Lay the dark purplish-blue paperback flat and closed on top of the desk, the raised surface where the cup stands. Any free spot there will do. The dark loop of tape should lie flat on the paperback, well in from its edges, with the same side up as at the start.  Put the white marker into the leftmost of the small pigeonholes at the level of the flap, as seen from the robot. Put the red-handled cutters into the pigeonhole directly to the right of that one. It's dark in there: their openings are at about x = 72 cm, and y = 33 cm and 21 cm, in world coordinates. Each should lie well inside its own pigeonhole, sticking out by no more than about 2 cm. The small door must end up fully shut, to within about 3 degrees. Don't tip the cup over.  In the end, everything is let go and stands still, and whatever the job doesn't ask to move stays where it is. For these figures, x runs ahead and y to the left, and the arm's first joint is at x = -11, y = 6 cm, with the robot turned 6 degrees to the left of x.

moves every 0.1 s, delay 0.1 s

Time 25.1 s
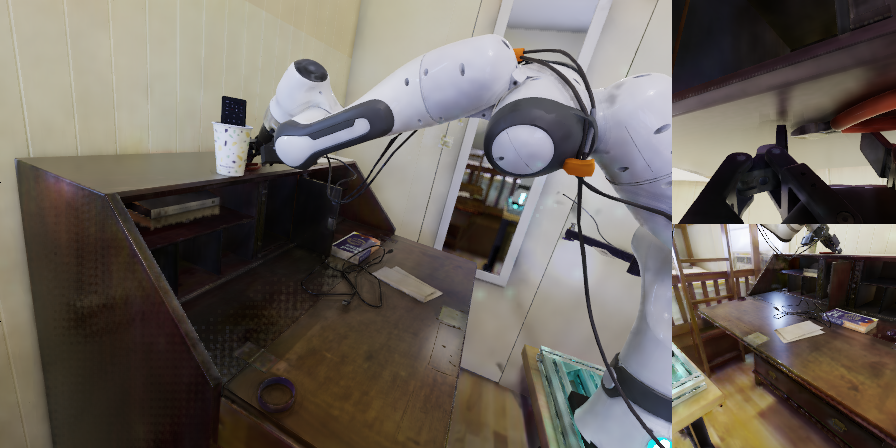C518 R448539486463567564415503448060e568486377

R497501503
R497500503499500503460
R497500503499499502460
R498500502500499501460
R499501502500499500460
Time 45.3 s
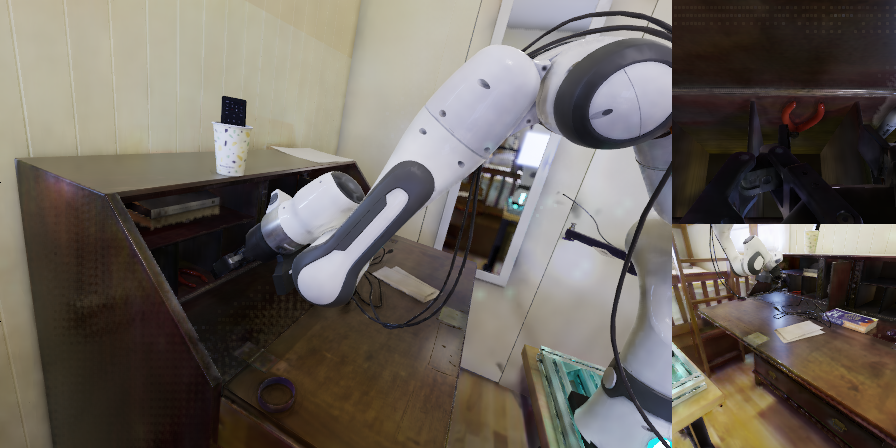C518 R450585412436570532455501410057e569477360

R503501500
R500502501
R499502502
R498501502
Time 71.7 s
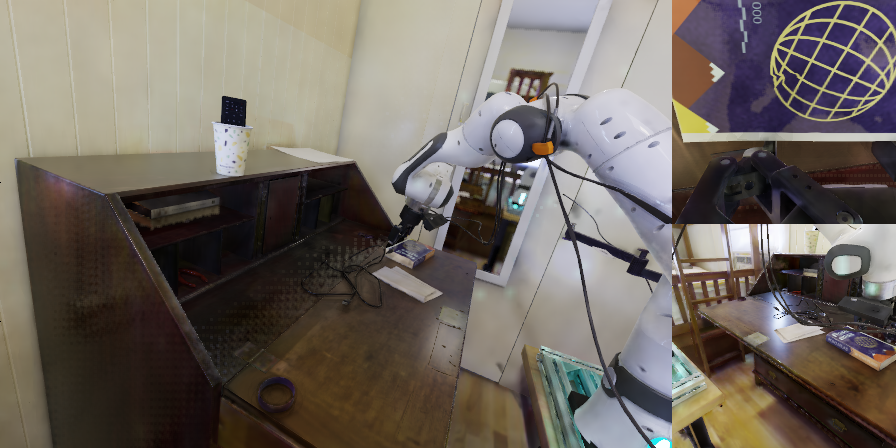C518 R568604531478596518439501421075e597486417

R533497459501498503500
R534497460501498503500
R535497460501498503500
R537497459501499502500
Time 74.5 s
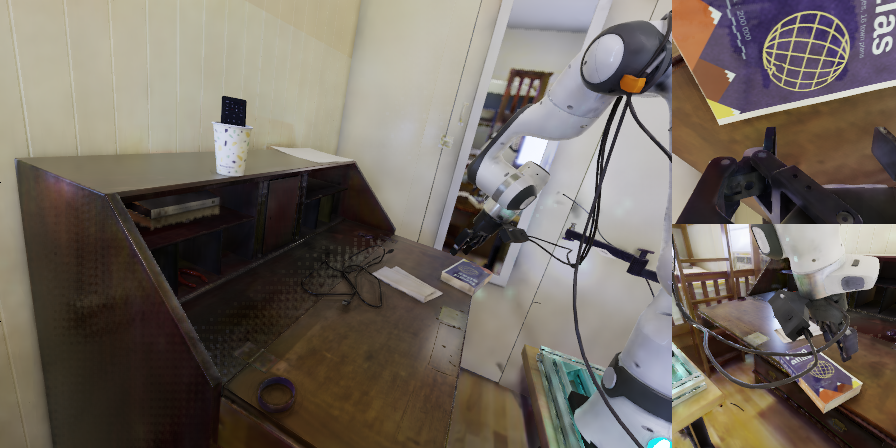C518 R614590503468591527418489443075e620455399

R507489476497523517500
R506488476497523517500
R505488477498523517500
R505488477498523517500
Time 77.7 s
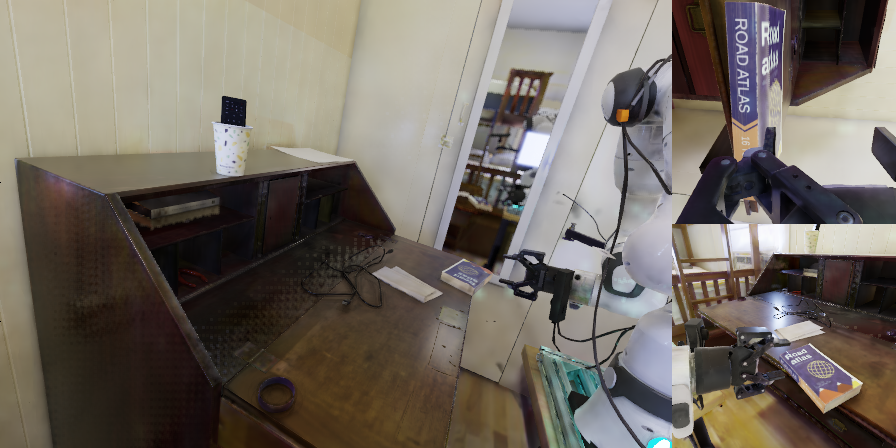C518 R636586479428518567487402512075e646463411

R501503500
R501502499
hold
hold
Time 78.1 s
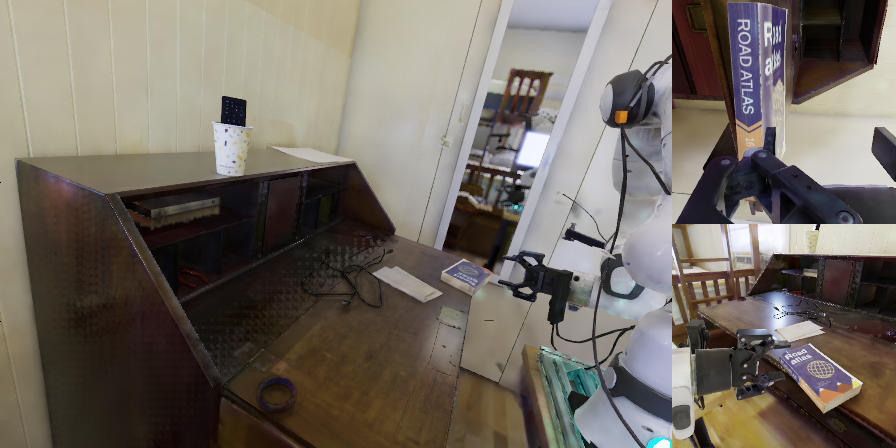C518 R636587479428517568488402513075e646464412

hold
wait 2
R499511499502500501500
R498523498503500503500
R497535498505500504500
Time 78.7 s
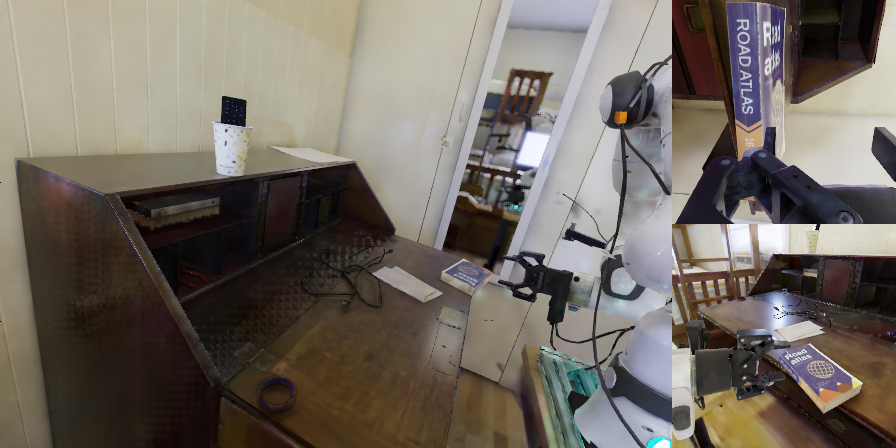C518 R636587479428516568490401512075e647465413

R497544499506500504500
R491540506506499503500
R485533513505499502500
R481521518504499500500
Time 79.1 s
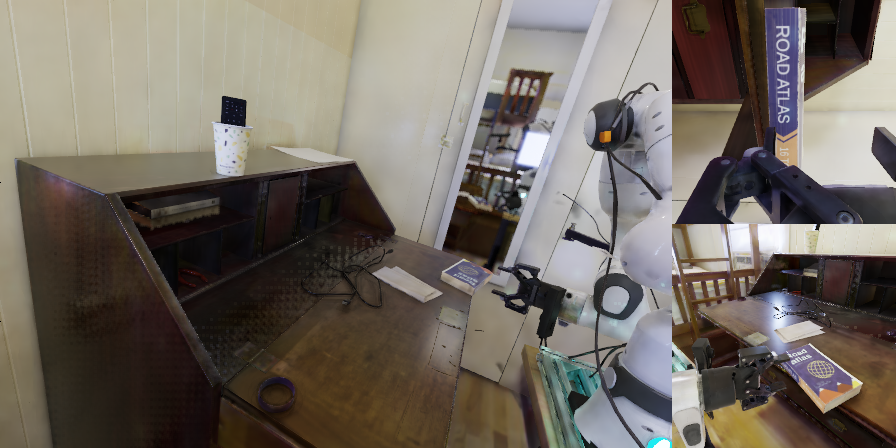C518 R634596479429509569496400509075e649475422

R479512521503498499500
R485505515503499498500
R492503508502499497500
R497504502501499496500
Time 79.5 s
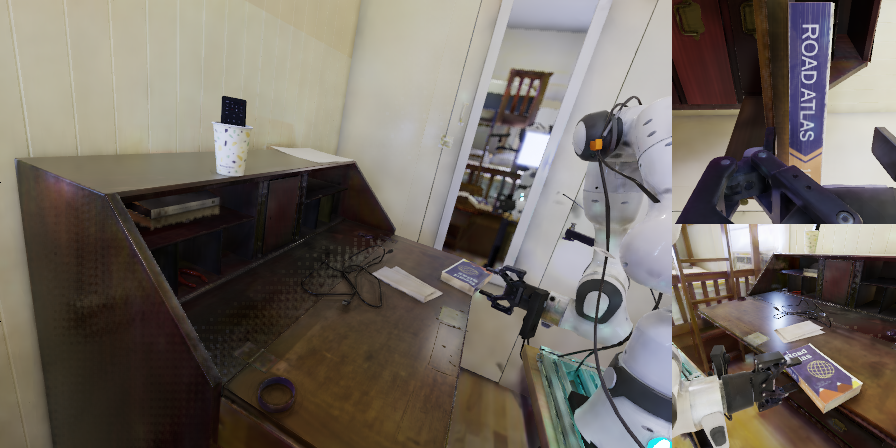C518 R629599485428505569498400506075e649481425

R500505499500499496500
R500505499500499496500
R500505499500499496500
R500505499500499497460
R499504499500499497460
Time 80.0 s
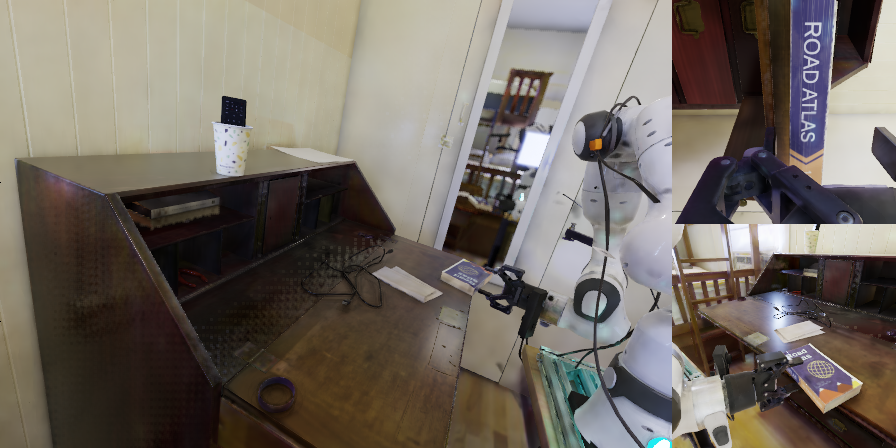C518 R629600485428506569497400506073e648481425

R499503499500499498460
R499502499500500499460
R500501499500500500460
R500499500500500500460
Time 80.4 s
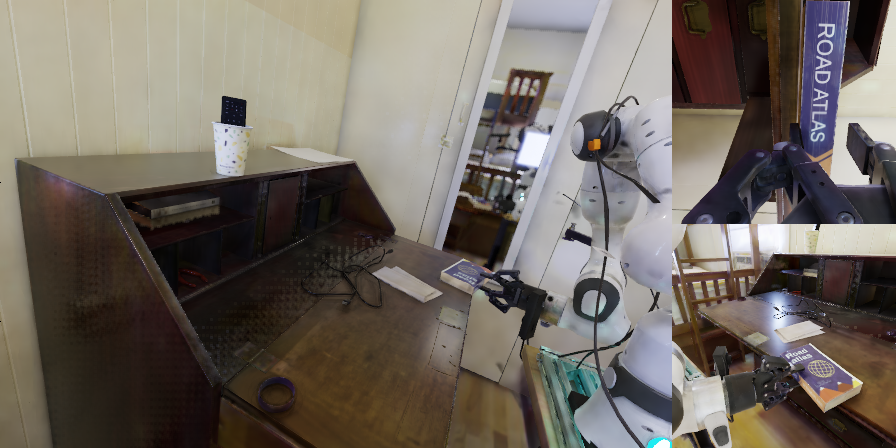C518 R628601485428508569495400506035e648481426

R500498500500500501469
R500498501500500501470
R500498501500500501470
R500498500
R500498500
R500498500
R500498500
R500485501
R500472501
R497454503
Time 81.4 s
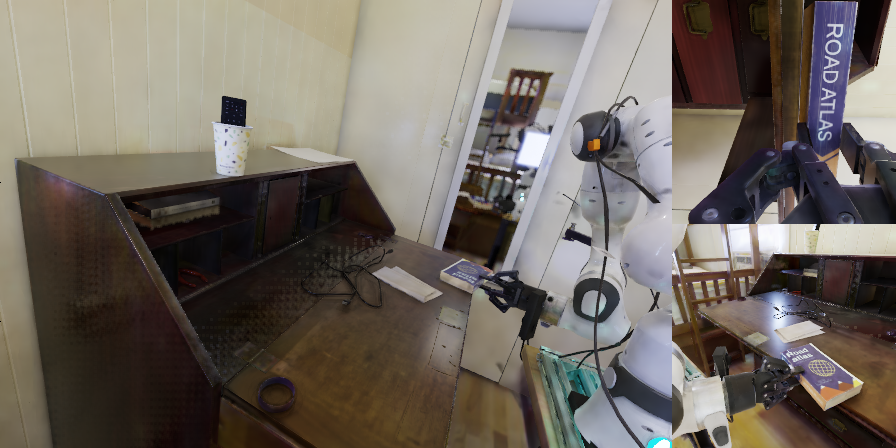C518 R628601485428508569495400506030e647480425

R494439504
R490429502
R488424500
R489441495
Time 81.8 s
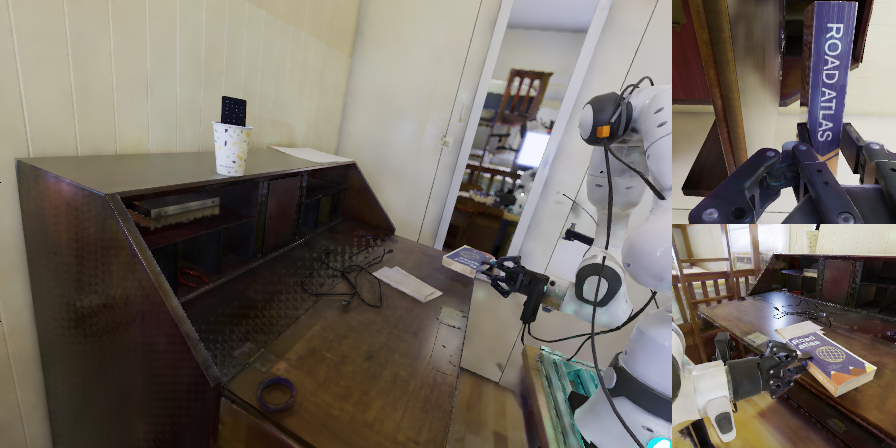C518 R628588489428506569495400504030e645472419

R492461491
R495479487
R497491487
R498495488
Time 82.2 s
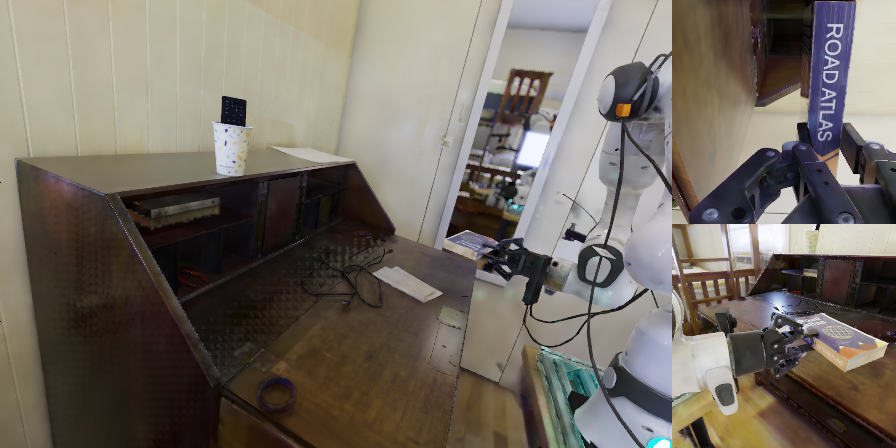C518 R626577490428506569495400504030e643462411

R497495490
R498493493
R499492496
R500494498
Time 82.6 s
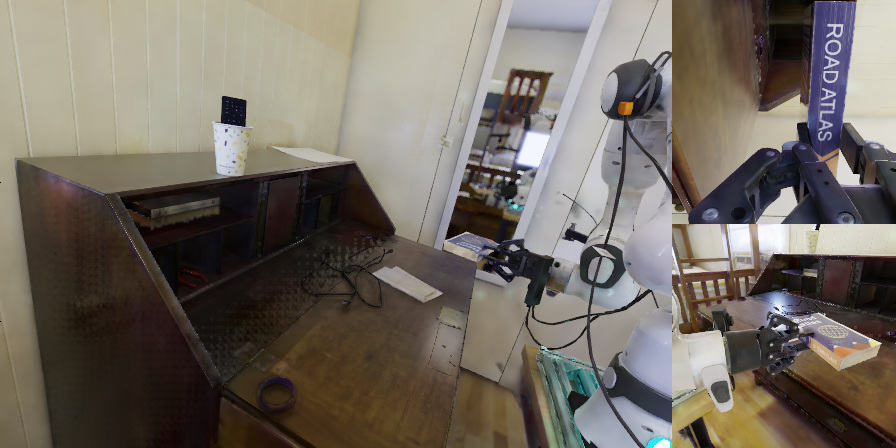C518 R626577488428507569495400506030e643461410

R501496500
hold
hold
R501502500
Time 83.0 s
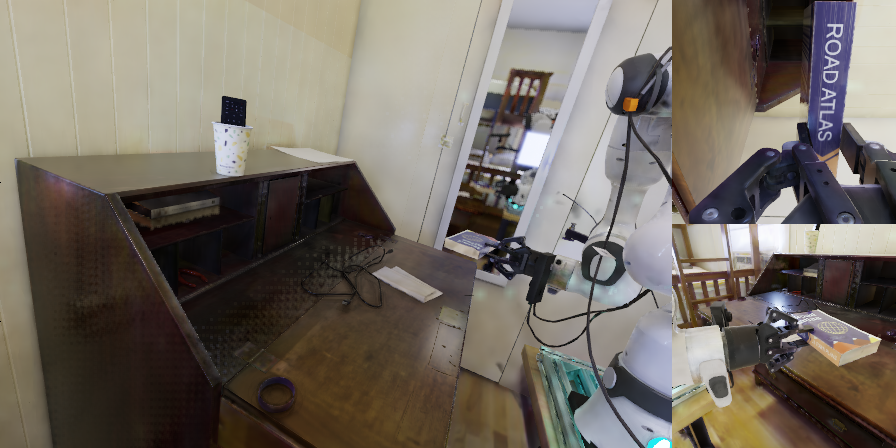C518 R625575488428507569495400506030e643460408

R501502500
R501502500
R500502501
R500502501
R499502501
R499502501
R499502501
R495501505501500499490e497501502
R482499517501498497490e490500501
R460493535503496494490e480498499
R432484555505494491490e467495496
R399471569506494491490e455492490
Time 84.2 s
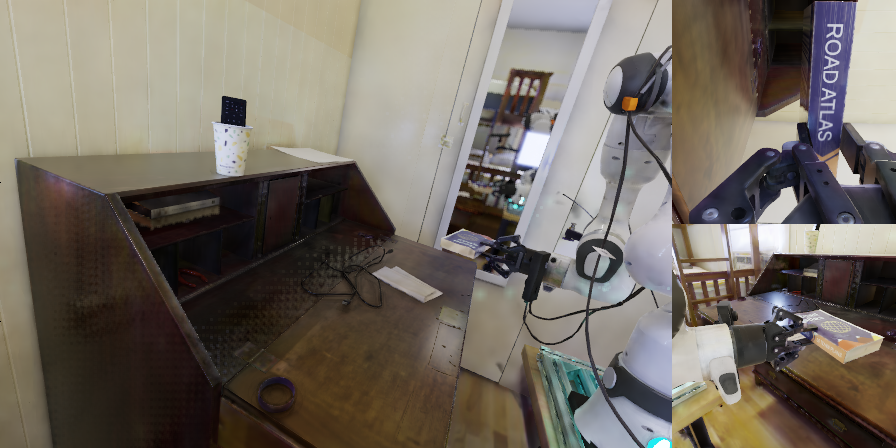C518 R621575491426509567493400505030e641459408

R417473553505495493490e464493490
R397462550505495495490e461492485
R377450543505496497490e459491480
R406459533503499498490e469493484
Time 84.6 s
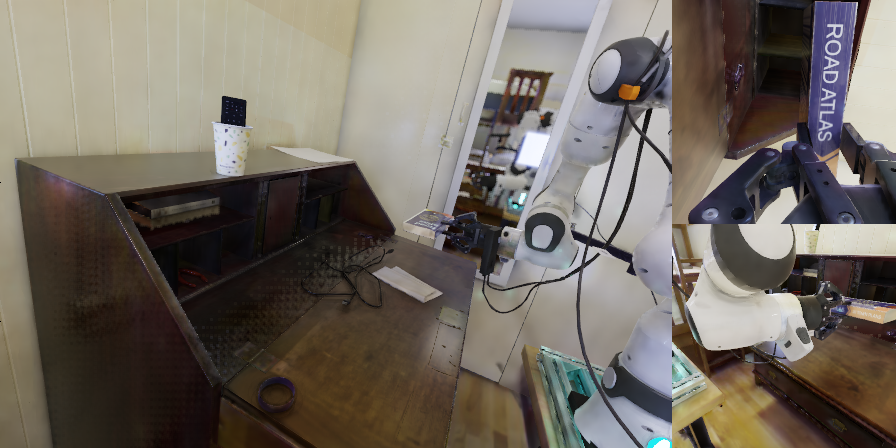C518 R590567507421511561485401498030e630458405

R377448521502497500490e465492478
R355437505501497503490e463491473
R388450501500499503490e472494479
R369441482498497505490e471493474
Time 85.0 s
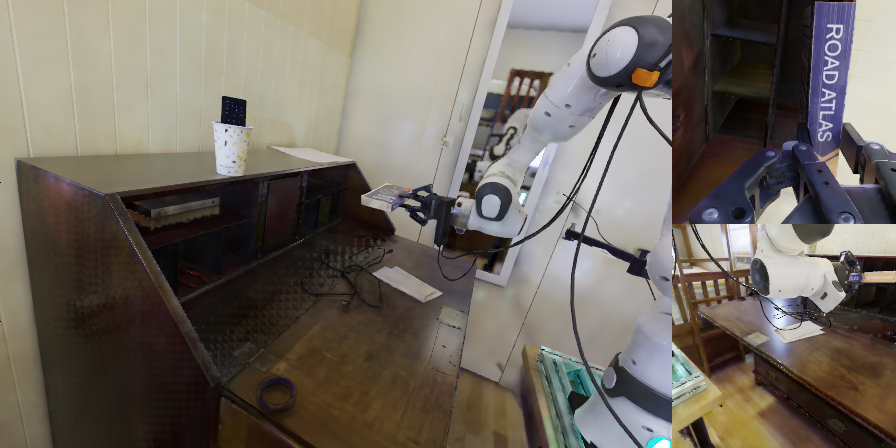C518 R552551511418509556485401494030e620455398

R364437463496496506490e473493471
R400452471496498505490e480495479
R395449455494497506490e481495476
R403451448493497506490e484496477
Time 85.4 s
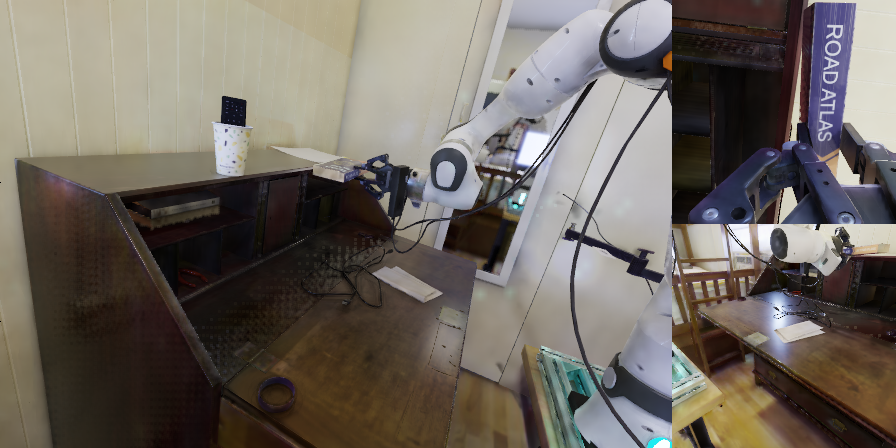C518 R513534500414506550490401495030e612453390

R411455445492497506490e485496479
R432465454493498504490e489498483
R462480475495500503490e493499491
R485492494497502502490
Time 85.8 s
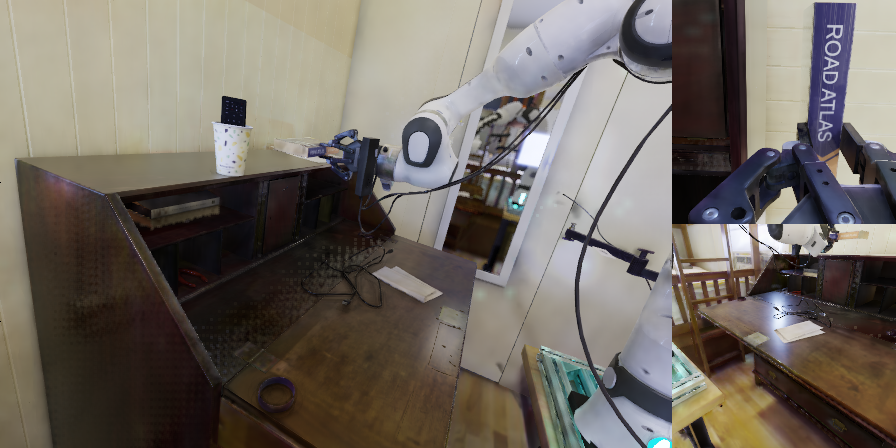C518 R488521483411504545495400500029e609451384

R498500505498503501490
R500502507498503501490
R498502505498503501490
R497502503498503501490
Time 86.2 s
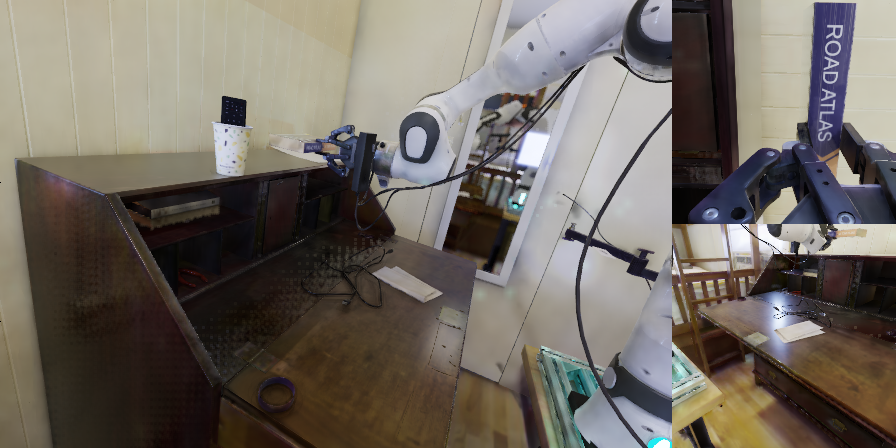C518 R487519482411504545496400501029e609451383

R496502502
R495502500
R495502500
R496501501
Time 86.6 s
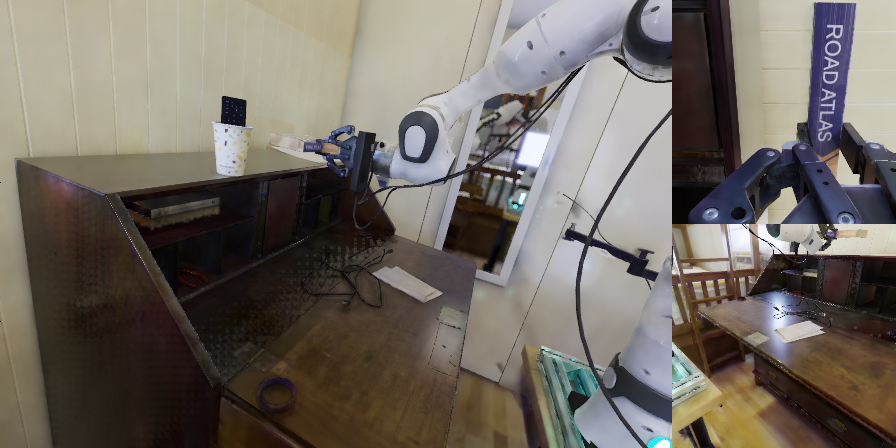C518 R486519482412504547497400503029e608451383

R498501502
R500500503
R501500502
hold
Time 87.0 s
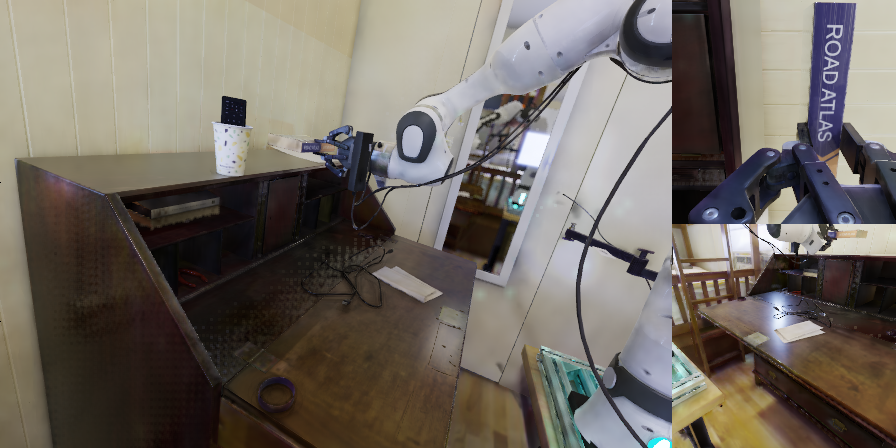C518 R486520483412504547497400503029e608452383

hold
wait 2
R492506503
R484512508
R477518512
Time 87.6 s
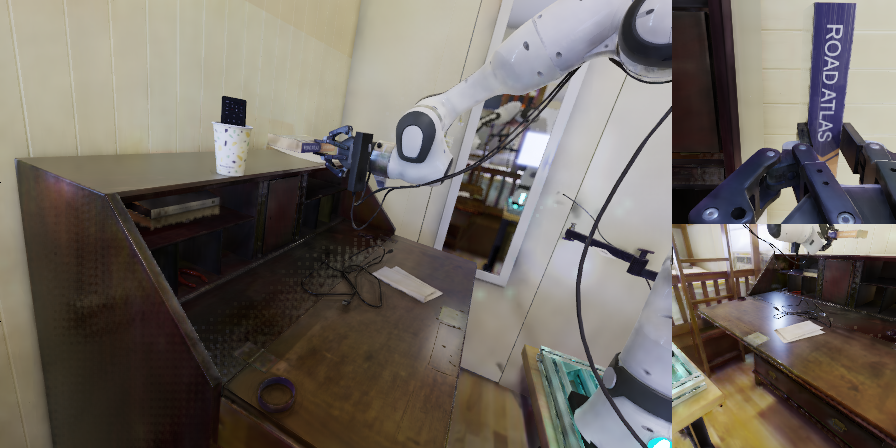C518 R485520483412504547497400502029e607452384

R472523515
R471525517
R470525518
R476526516
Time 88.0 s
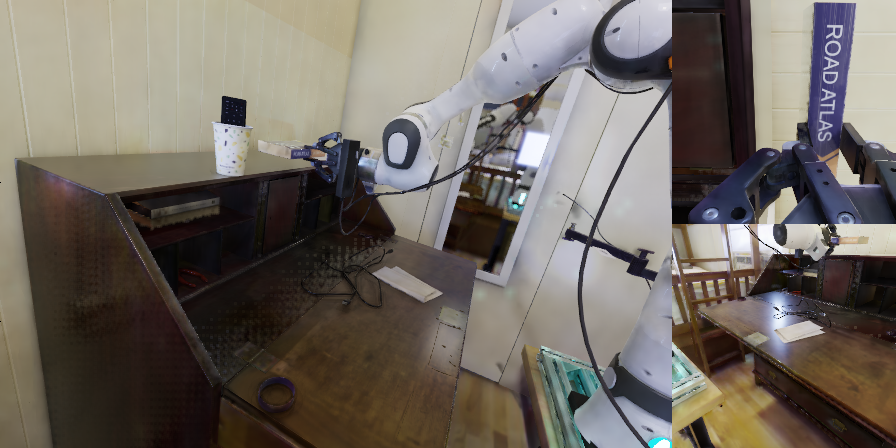C518 R478526486412504547496400502029e601457388

R481526513
R488521509
R493515507
R496508505
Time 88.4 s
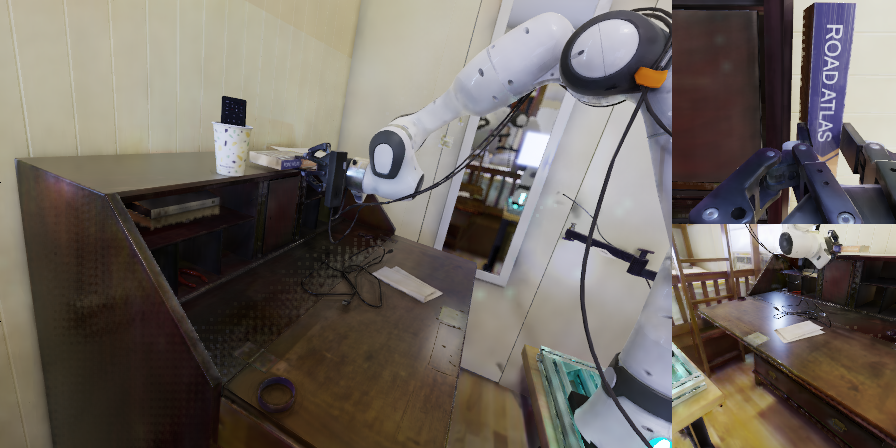C518 R473534489412506547495400503029e596462393

R498503503
R499501502
R500501502
R500501501500499502516
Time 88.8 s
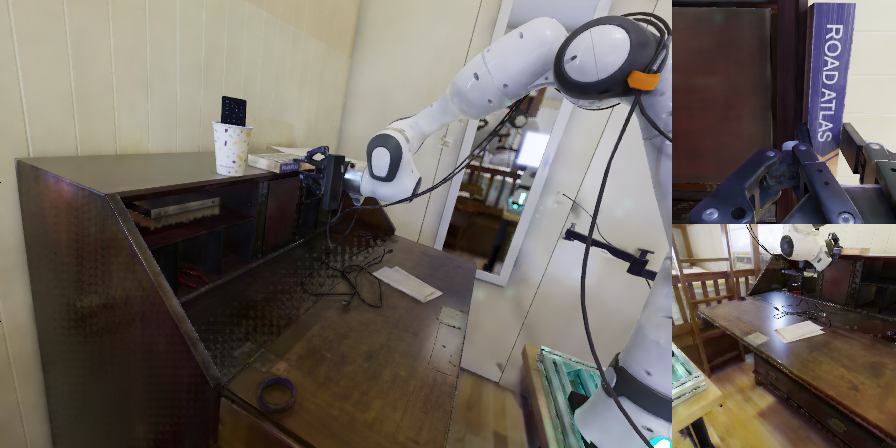C518 R473536489412506547495400503030e595464394

R500501501500499502516
R500501501500499502516
R500502501500499501509
R501505501
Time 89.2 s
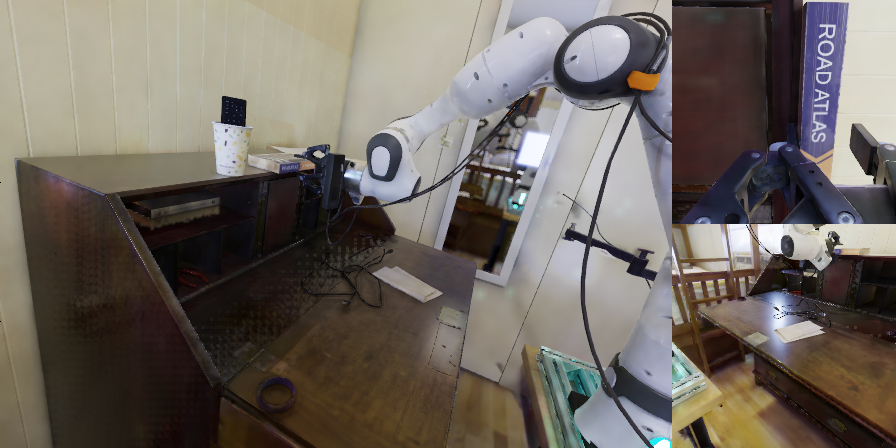C518 R472535489412505547496400502045e595464394

R501506500
R501505500
R501504499
R501502499
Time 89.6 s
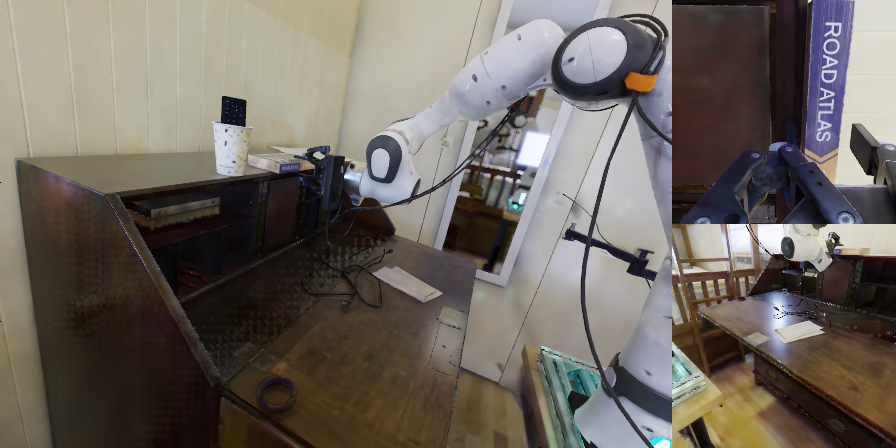C518 R472536490412504547496400502046e595464394

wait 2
R509499493
R518498488
R526496484
R532493480
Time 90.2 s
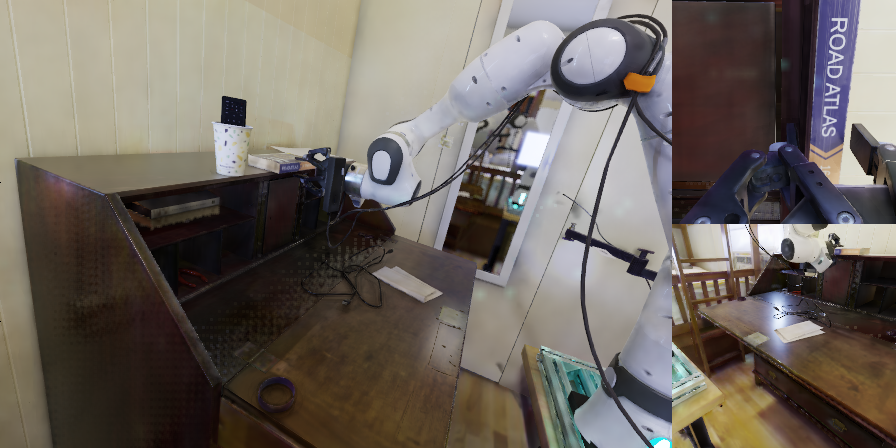C518 R474537490412504547496400502046e595464394

R527482481
R519473484
R504475491
R491483498
